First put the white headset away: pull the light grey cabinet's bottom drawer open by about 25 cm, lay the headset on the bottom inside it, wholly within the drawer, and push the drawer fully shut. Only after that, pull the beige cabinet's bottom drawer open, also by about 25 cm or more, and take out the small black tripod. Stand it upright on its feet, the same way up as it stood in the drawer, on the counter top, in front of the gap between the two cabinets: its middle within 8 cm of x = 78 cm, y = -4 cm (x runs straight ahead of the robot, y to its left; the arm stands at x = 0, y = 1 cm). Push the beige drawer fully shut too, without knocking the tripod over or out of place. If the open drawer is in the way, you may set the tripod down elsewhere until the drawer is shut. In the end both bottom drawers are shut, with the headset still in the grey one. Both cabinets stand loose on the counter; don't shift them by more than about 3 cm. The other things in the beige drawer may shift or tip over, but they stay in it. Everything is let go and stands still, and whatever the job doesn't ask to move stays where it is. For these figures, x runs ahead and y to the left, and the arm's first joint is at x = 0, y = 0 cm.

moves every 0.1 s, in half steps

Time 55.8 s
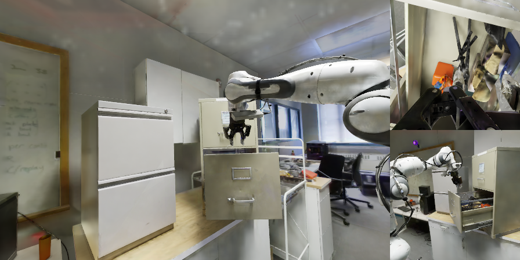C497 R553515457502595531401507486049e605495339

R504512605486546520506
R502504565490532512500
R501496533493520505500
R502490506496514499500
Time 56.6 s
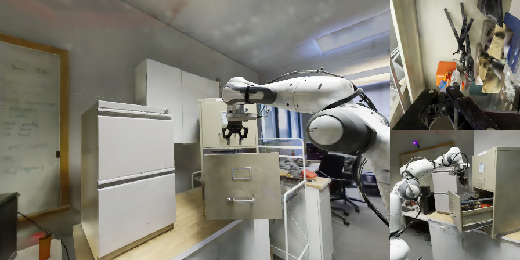C497 R553516468500596527400499501053e598500352

R503502497
hold
hold
hold
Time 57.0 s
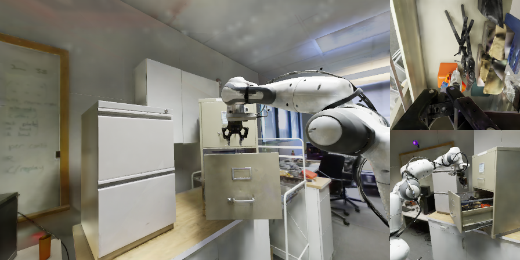C497 R553516468500597526400500503053e598500352

hold
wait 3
R501522515506500500500
R502544529513500500500
R502570546519500500500
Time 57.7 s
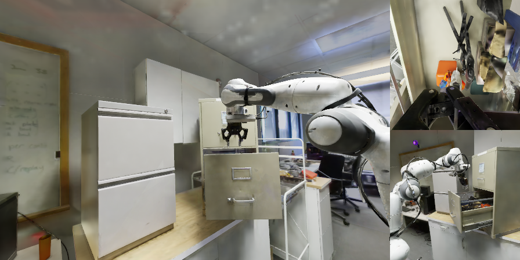C497 R552519471500596528400499503053e598500352

R504588552523500498500
R505592545522500496500
R507590538520498497500
R508576523516498498500
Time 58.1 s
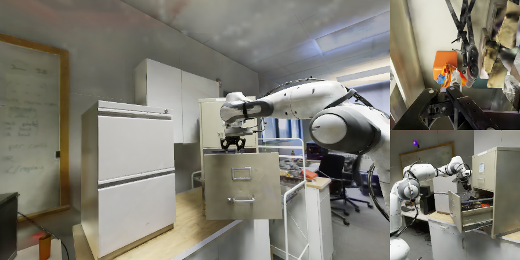C497 R552532481501593537400500504053e599499351

R509560514515498499500
R509548507510498498500
R508542505510498498500
R508540505508498499500
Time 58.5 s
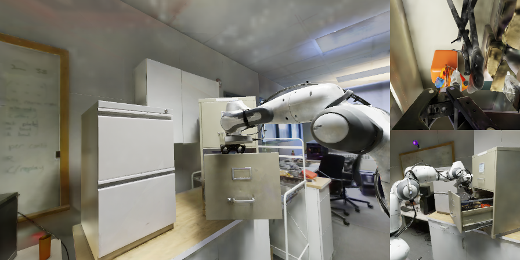C497 R552540484501592540400500503053e599499350

R507542508506498500500
R507530502506498500494
R506518500506498500494
R505508496506498500494
